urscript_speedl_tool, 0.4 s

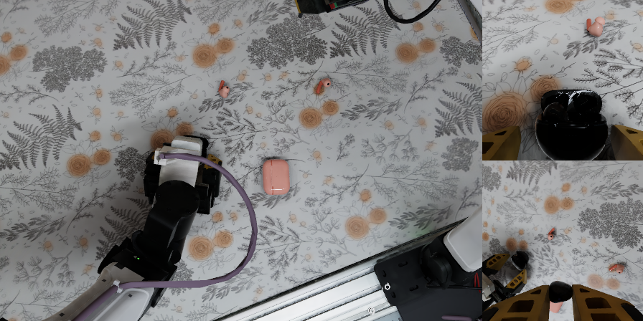R 90 517 313, -43 89 13, 83 34 44, 15. L -81 738 154, 12 56 82, 99 -1 -14, 62. Camera 762, 1 98 20, 100 -1 0

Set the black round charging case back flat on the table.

speedl(in_tool([0.003, 0.003, 0.000, 0.00, 0.01, -0.01]), a=5) # right
rq_move(228) # right
speedl(in_tool([-0.001, -0.001, 0.003, 0.00, 0.00, 0.00]), a=5) # left
rq_move(87) # left
